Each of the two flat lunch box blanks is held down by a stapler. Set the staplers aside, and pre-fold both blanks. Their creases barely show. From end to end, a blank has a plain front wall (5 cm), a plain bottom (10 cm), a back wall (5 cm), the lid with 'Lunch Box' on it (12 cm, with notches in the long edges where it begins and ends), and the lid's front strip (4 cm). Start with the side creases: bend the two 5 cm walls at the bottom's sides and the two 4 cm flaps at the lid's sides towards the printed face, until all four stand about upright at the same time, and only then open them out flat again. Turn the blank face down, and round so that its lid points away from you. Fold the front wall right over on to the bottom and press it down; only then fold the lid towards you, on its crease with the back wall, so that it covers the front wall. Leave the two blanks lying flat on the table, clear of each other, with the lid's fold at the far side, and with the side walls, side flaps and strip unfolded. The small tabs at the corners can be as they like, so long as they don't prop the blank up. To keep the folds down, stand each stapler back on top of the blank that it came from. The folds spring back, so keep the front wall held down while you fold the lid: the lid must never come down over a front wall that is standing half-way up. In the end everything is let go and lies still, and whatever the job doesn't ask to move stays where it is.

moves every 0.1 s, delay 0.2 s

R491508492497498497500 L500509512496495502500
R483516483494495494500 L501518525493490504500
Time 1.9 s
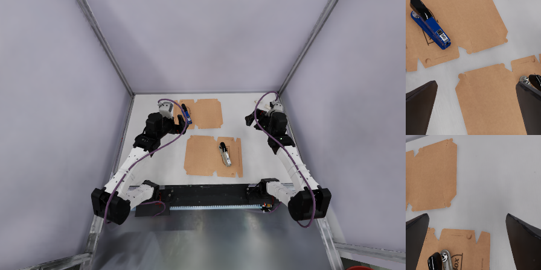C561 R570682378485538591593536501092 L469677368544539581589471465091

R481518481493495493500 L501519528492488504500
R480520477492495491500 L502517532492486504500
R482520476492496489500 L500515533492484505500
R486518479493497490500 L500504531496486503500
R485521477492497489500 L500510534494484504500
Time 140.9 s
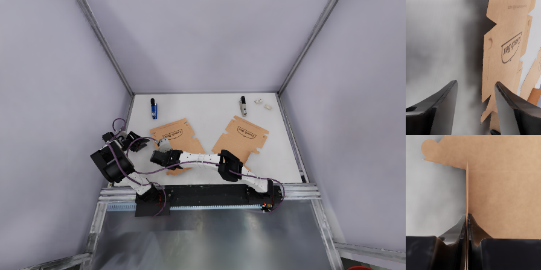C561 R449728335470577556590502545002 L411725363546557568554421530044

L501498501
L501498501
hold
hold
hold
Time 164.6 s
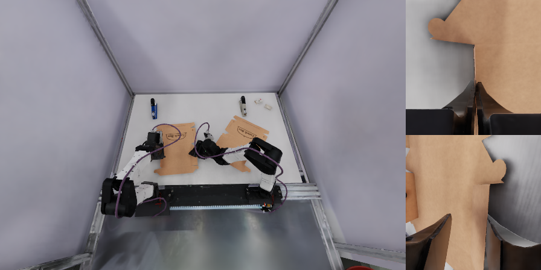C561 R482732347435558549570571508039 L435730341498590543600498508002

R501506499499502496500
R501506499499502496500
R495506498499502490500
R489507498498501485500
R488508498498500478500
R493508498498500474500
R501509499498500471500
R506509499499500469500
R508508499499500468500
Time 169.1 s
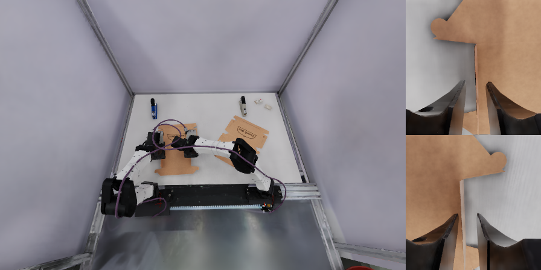C561 R482731344498589545600500504023 L436730341500591542600498504024

R499504500
R499504500
R500504500
R499504500
R500504500
R500504500
R500504500
R501504499
R501504499
R501504499
R501504499
R500495511501499501516 L500493511501499498516
R498485523502498503516 L500487522502499496516
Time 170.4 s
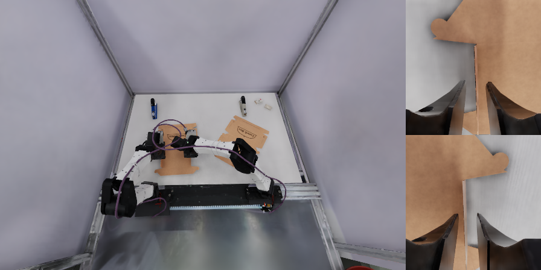C561 R481730345497589545600501504023 L436730341500591542600498504024

R496477533504498505512 L500483531502498494512
R494474544505498509505 L499488536501498491505
R495475550506499513500 L498493537501499487500
R495479545506498514500 L499496536501500486500
R497479544507498517500 L497495539504501484509
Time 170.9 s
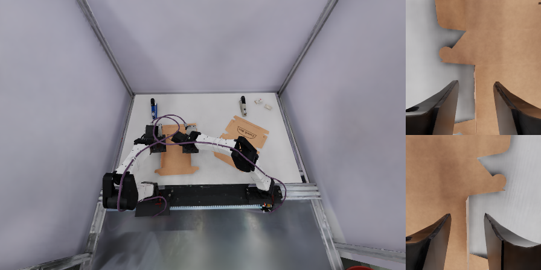C561 R481727353494588548600505504042 L436723351502589546600494506042

R499478542508498519500 L496493544506501482509
R499476537508498519500 L495493541507501482507
R501472539510498523500 L491495540508501480500
R504472541512499527500 L489496539509502477500
R511475538512499529500 L486498534510501475500
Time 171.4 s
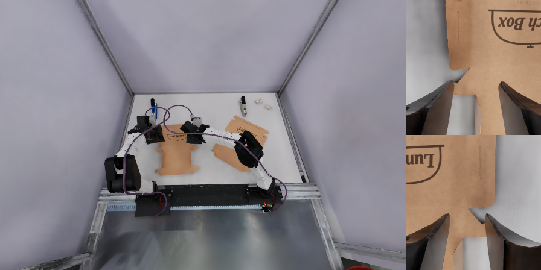C561 R484727368484583554598518501043 L432721365515586549597478510052

R511475536512500532500 L485500530511501473500
R505475529512500533500 L489502521511502473500
R499474522512499534500 L491501516511502472500
R493476516511498533500 L494503512511502474500
R491477512510498532500 L496504509511502476500
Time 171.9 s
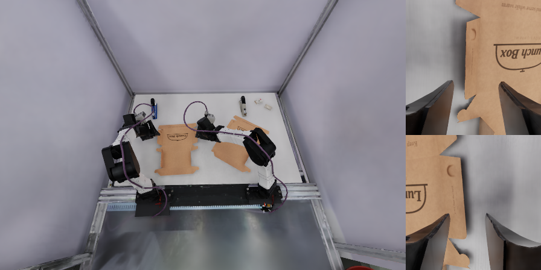C561 R494730379471575560592538497043 L424723375531577555589455512053

R490478511509498527500 L500508507509502480500
R490481509508498522500 L503512503507502483500
R491483506507498516500 L506512499504502487500
R492488505505498512500 L507512497503502490500
R493493505504498509500 L506511497502502492500
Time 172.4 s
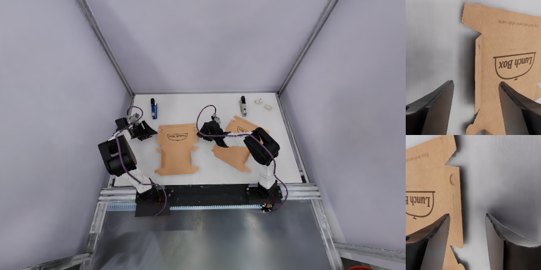C561 R495732381453560565579562500043 L419726379546563563577436508053

R495498504503498507500 L506512496501501493500
R496502502502498505500 L506512495500501493500
R498504500501498504500 L506513493500501493500
R497504500501498504500 L506513494500501493500
R498504501501498504500 L506515494500501493500
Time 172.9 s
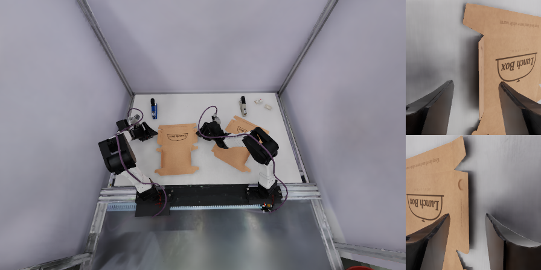C561 R494731382450555567575566502043 L420728379548561563575434505053

R498504500501498503500 L506513494499500493500
R500504499500498502500 L506510494499500493500
R501505498 L506507494499500494500
R502505498 L505506494500501494500
R501505498 L506506493499501494500
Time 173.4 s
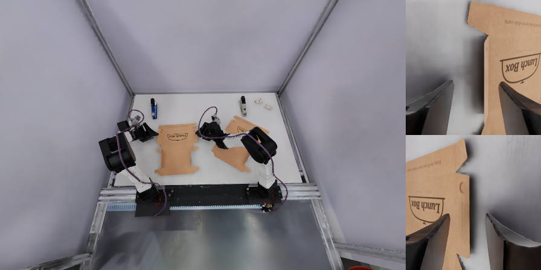C561 R493732383449553568573568503043 L420731379549560563575434505053

R501505498 L506506493499501494500
R501505497 L505506493499500494500
R501505497 L503505495499500496500
R501505496 L502505495498500497500
R501505497 L502505495497500498500
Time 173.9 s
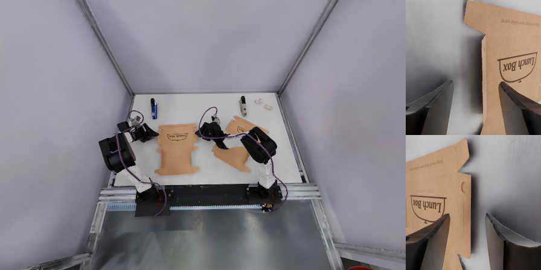C561 R492732383448551568572569504043 L421731379551557564573431503053

R502505497 L502506496497500499500
R503505498 L501505496497499500500
R503505498 L501505496497499500500
R503504498 L501505496497499501500
R502505498 L501505496497499501500
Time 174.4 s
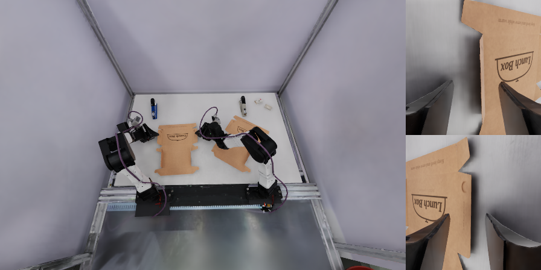C561 R492732383446551567572570504043 L421731379553555565571429503053

R502505498 L500505496497499501500
R503504498 L500505496497499501500
R503504499 L500505496497499501500
R503504499 L500505496497500501500
R502504498 L500505496497499501500
R502504498 L500505496497499501500
R502504498 L500505496497499501500
R502504499 L499505496497499501500
R502504499 L499505496497499501500
R503504499 L499505496497499501500
R502504499 L500505496497499501500
R499507498 L507505496497499501500
R495510498 L513506497497499501500
R490510498 L518506497497499501494
R483511498 L524507498496500501494
R478509497 L524507498496500502494
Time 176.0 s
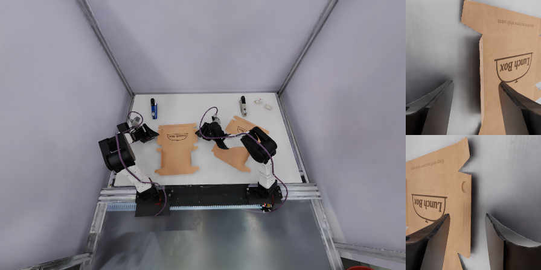C561 R492732383446551567572570504043 L422731379552555565570429503052

R476507495 L520506498497499502500
R475507494498499494500 L515506498496499507500
R474507493497498491500 L512507498495499511500
R475508493496497485496 L509508498494500518495
R479509493496497480500 L506508497493500523500
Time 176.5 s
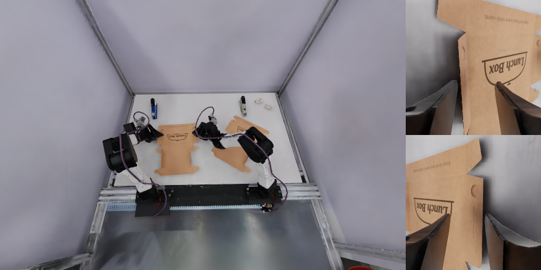C561 R488732384448551568572569504043 L429732379554555564570428502044

R484509493496497476500 L503509496491500527500
R486508493496496474500 L502508496491501529500
R490507493497496472500 L499508496490501530500
R493507493497496472500 L497508495491501531500
R496506493497497472495 L494508494491500531495
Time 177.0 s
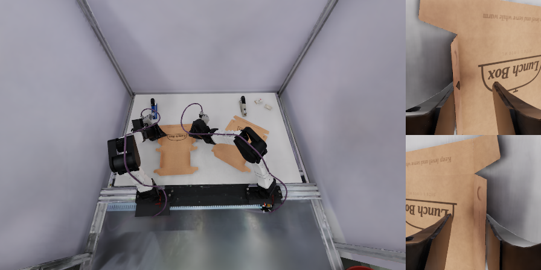C561 R481733384461566565588548503039 L434733380540570560585448504039

R497505494497498473495 L493508494491500532495
R498503494498498475493 L491504494492499530494
R498499494499498477500 L491501493492500527500
R500495494500499482494 L489495493494499522494
R501491495500499487500 L487489494495499517495
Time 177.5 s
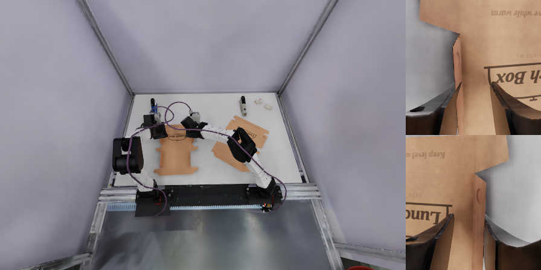C561 R480735384482577561598519504033 L435735380518582554597476505034

R503489497501500492485 L485488497497499513485
R502487501503500496488 L486487500499499510488
R498488504504500500476 L489486504502500507476
R495488506505501502484 L490486506503500506483
R494487507505501502500 L491486507503500506500
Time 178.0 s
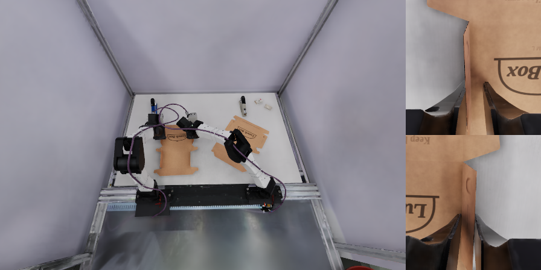C561 R482735381496582557600500507013 L433736377504588547600493506014

R496487508505501502504 L492486507503499505505
R496482508505501502520 L493483507504499505521
R496478508505501502519 L494481508504499505520
R495478508505501502514 L495481508504499504515
R489479507505500506500 L498481510505500502500
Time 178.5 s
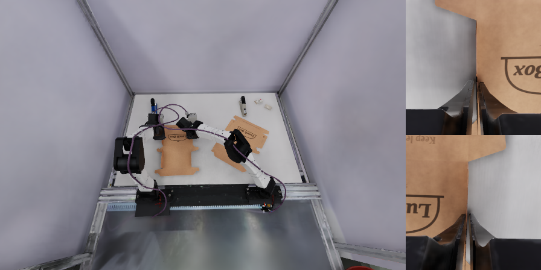C561 R483735380498582557600498507013 L432735376501589546600495506013

R488479508505500506500 L499481512506500501500
R487479509505501507500 L499481513507501501500
R487479509505501507500 L500481513507501501500
R487479509505501507500 L500481513507501501500
R487479509505501507500 L500481514507500501500
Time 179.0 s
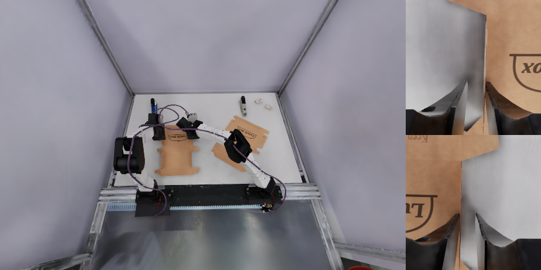C561 R485735380500582557600495507020 L431736375500590544600497507021

R487480509505501507500 L499483514507500501500
R488483508505501507500 L500489510505500501500
R490486506504501506500 L501497505
R492489505504500505500 L501502502
R493490504503500504500 L502502502
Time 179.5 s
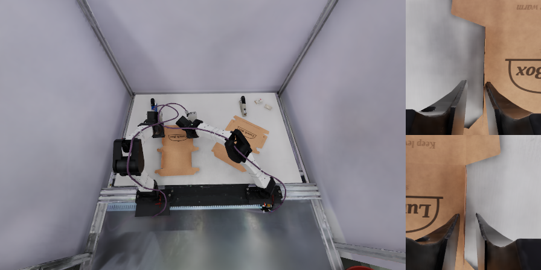C561 R484733381499582558600497507020 L431730378499587549600498507021

R494490503503500503500 L502502502
R497492502 L501502501
R498494501 L500502501
R499496500 L500503500
L500503499
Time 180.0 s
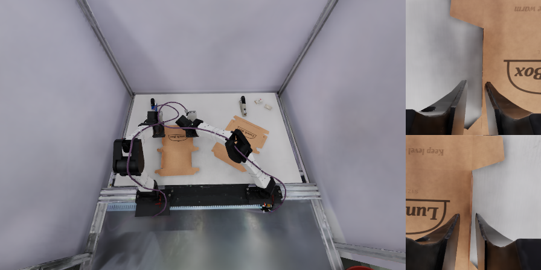C561 R482731382496580560600500506020 L431730378499587549600498506021

L500503499
R501502499 L500503498
R501502500 L500503498
R501502500 L500503498
R501502500 L500503498
R501502500 L500503498
R501502500 L500503498
R501502500 L500503498
R501502500 L500502499
R501502500
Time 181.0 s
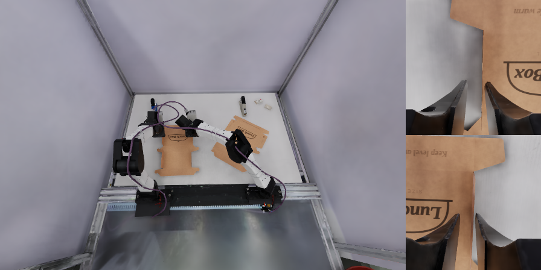C561 R481730382496579561600500507020 L431730379499587550600498506021

R501502500
hold
R501502500
R501502500499500500479 L498498499500500501500
R501502499499500500479 L496495499500500503500
R501502500499500500488 L484496498500500506515
L475497497499500508515
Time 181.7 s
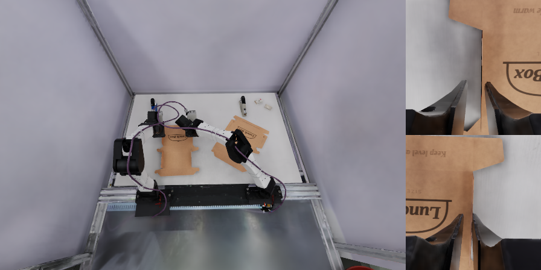C561 R481730382496579561600500507012 L431731379499587549600498506021

L471497497499500509511
R501502499 L472501497499500510500
L476505497499500511500
R501502499 L480507497499501511500
R501502499 L484511497499500508500
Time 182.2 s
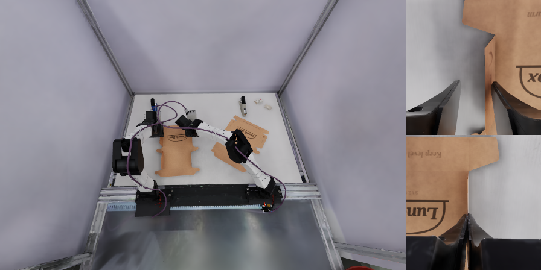C561 R481730382496579561600501506002 L426731378494587549600504506036

R501502499 L488512498499500506500
R501502499 L491512498500500504500
R501502499 L492508499
R501502499 L493508499
R501502499 L494508500
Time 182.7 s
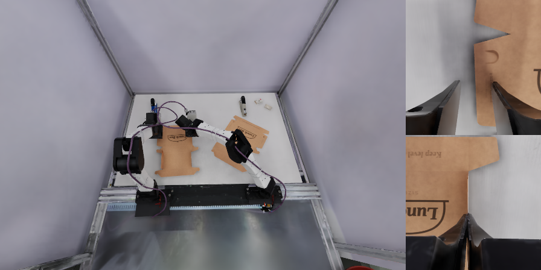C561 R481730382496579561600501506002 L423734378488587548599512505036

R501502499 L495508500
R501502499 L495508498
R501502499 L495508497
R500501499 L495508495
R500501498 L495508495
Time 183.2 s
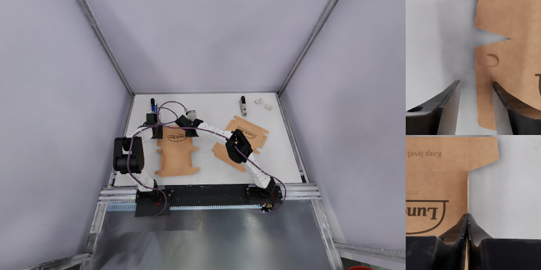C561 R481730382496579561600501506002 L423735379487585550599512505036

R500501498 L495508494
L496508494497499501500
L496508493497499501500
L496508493497499501500
L496507493497499501500
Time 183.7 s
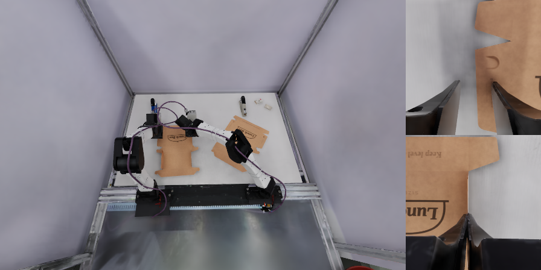C561 R481730382496579561600501506002 L423735379487585551599512505036

L496508493497499501500
L496508493497499501500
L496508493497499501500
L496507493497499501500
L496507493497499501500
L496508493497499501500
L496507493497499501500
L496508493497499501500
L496507493497499501500
L496508493497499501500
L496508493497499501500
L496508493496499501500
R503500496500500508499 L496507493497499501500
R506499493499500515499 L496508493496499501500
R507499493500500523499 L496508493496499501500
R504498496502500526499 L496508492496499501500
R501498500504499528499 L496508491496499501500
R500498503505500528499 L496508491496499501500
R500499504506500528499 L496508491495499501500
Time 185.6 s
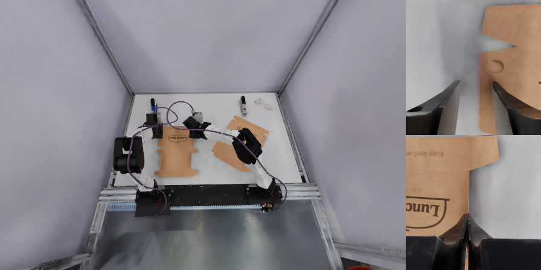C561 R484730379480578560598522504002 L423735380487584552599512505036

R499500505507501529499 L496508491495499501500
R499500505508502529499 L496508491495499501500
R498500505508503529499 L496507491495499501500
R501501506507502522514 L496508491495499501500
R503502507506502516513 L496507491495499501500
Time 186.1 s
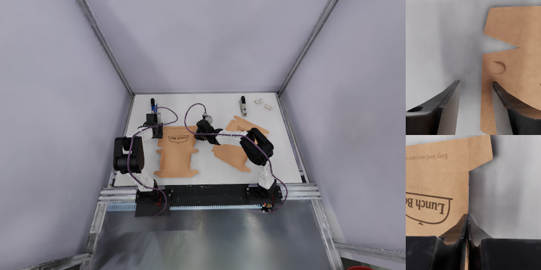C561 R487731379459568561587550502002 L423735380487584552599512505036

R503502507506501510511 L496508491495499501500
R499497508507501509500 L496508491495499501500
R498496509507501508500 L496507491495499501500
R499498509507501507500 L496507491495499501500
R501500509506502506500 L496507491495499501500
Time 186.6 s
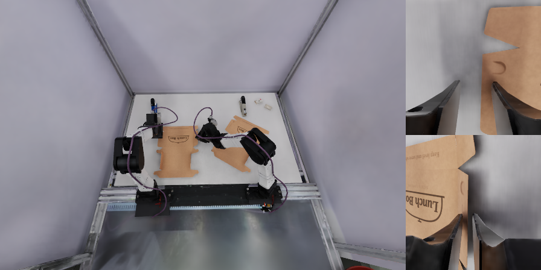C561 R490734378451561562578562501014 L423735380487584552599512505036

R501500509506502505500 L496508491495499501500
R500500508506502504500 L496508491495499501500
R499499508505502504500 L496508490495499501500
R498499507505501504500 L496507491495499501500
R498499507505501504500 L496507491495499501500
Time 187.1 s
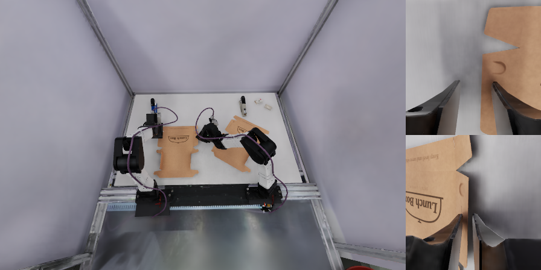C561 R491734378449559563577564502014 L423735380487584552599512505036

R498499507505501504500 L496507491495499501500
R498499506505501503500 L496507491495499501500
R498499505504501502500 L496507491495499501500
R499499504503501501500 L496507491495499501500
R500499503 L496508491495499501500
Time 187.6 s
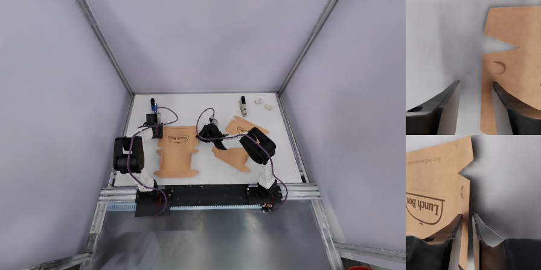C561 R491734379448556564575566503014 L423735380487584552599512505036

R501499502 L496507491495499501500
R501500502 L496507491496499501500
R501500502 L496507491495499501500
R501500502 L496507491495499501500
L496508491495499501500
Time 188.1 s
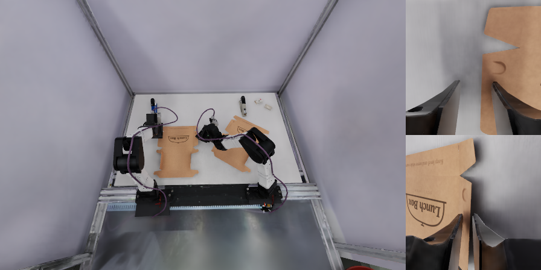C561 R490734380447555565574567504014 L423735380487584552599512505036

L496507491496499501500
L496507491495499501500
L496508491495499501500
R504491496500500498500 L496507491495499501500
R508483492500500496500 L496507491495499501500
R510474492499500490507 L496499491495499501500
R512464493499499485508 L496491491495499501500
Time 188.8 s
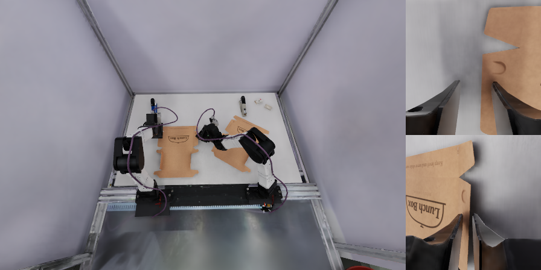C561 R490734380448554566575566504014 L423735380487584552599512505036

R505458494498498482517 L497479483496500494500
R497454495499497482512 L498466476496500488500
R494461493499496485507 L500464478498501487500
R494471486497496483516 L517460483502502487520
R494477483496497480515 L535463489503503489520
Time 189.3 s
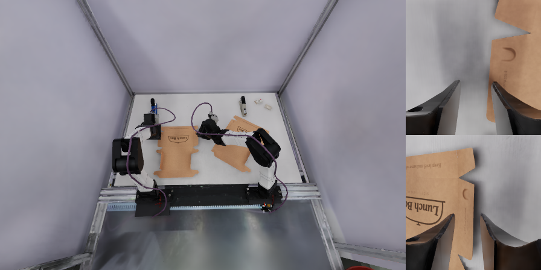C561 R493727380460565565586551503032 L420733375489588547599509507036

R488478481496497479526 L542472482502503491527
R484485478495497479515 L546478474502502493513
R491500476493498480511 L537484472501501494509
R497509472492499479511 L527490465500499495500
R499509471492500480510 L518493462500498496500
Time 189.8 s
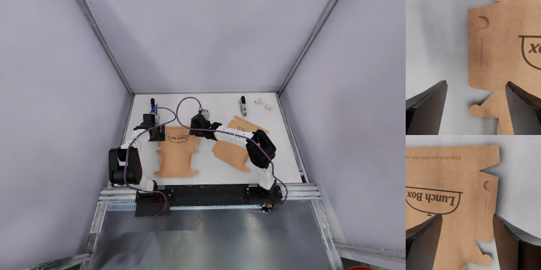C561 R486718377470573562594533506061 L429726368497589546600502504068

R497503473494500482507 L515496460500498497500
R494501465494501484500 L512495458500498498500
R496503457494502484500 L509494459500498498500
R498505453494502485500 L507496459
R501506450493503489500 L506497463500499498492
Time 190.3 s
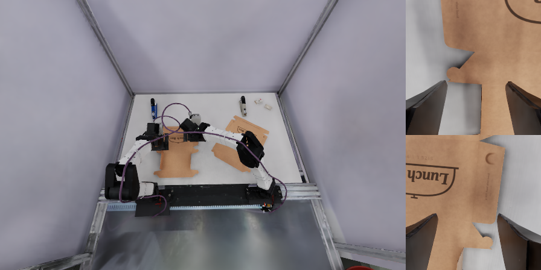C561 R483722369484581556599513508071 L434727354499590544600499504068

R505505450492503493500 L506498469500499498492
R507502453492504496500 L505498475499499499494
R506502456493504498492 L504498483499499499483
R505501456493504499492 L504497489500499499484
R503496466494504500473 L503496494501499499474
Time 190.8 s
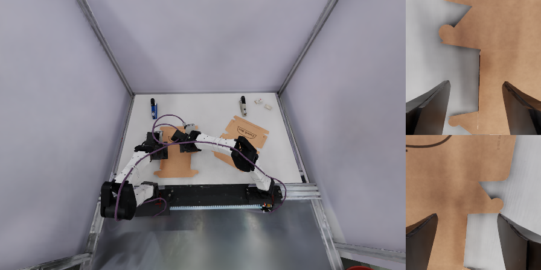C561 R481727351495587549600500509071 L436728340499591542600499505059

R501491476496504502479 L504495497501500498485
R501488485497503502464 L502494498502500500480
R502488489497503502478 L500495499502500502490
R502488489497502502462 L487496498502500505508
R502488490497502502477 L477496498501500508515
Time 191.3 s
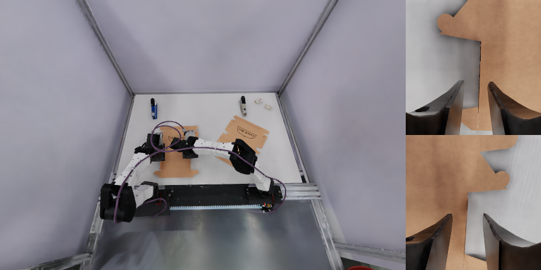C561 R481730344498589547600498507030 L435729338498591541600500505025

R502488490497501502487 L477495499502500507511
R502488490497501501500 L479498500502501509500
R503488491 L482502500502502511500
R500492495 L488506501502502508500
R496496500500500502499 L492506504503501506500
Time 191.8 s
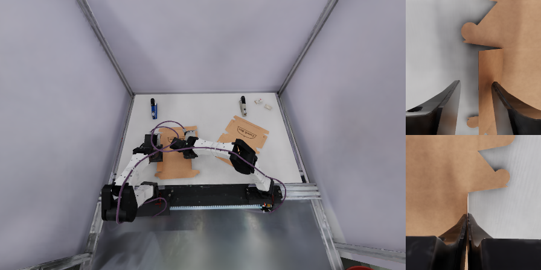C561 R481730343498589546600499506002 L430730337492591540600506506037

R493500505501500503499 L496504507504501503500
R492501506501500503499 L498502508505501501500
R492501506501500503499 L500502509505501501500
R492501506501500503499 L501501508505501500500
R492501506501500503499 L501503508504500500500
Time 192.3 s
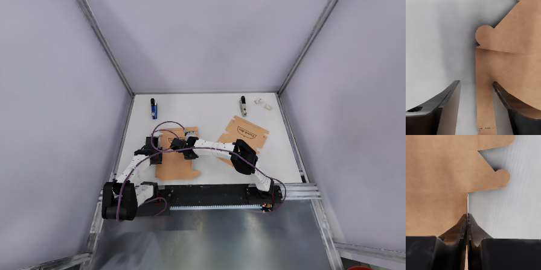C561 R483729341500590544600498506002 L427734335486591539599513504037

R492501506501500503499 L501506505
R492501506501500503499 L501506503
R492501505501500503499 L501504502
R493501505501500503499 L502503501
R493501504 L502503499
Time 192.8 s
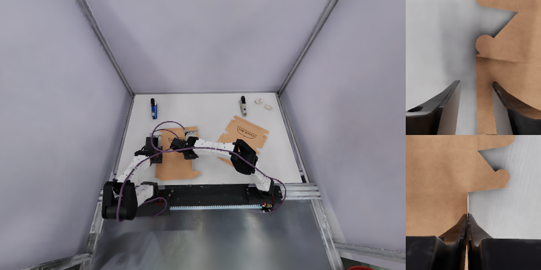C561 R482729342499590544600498505002 L427735337486589543599514505036

R494501503 L502503498
R494501501 L503503497
R495502501 L503504497
R495502500 L504504496
R497502500 L504503496
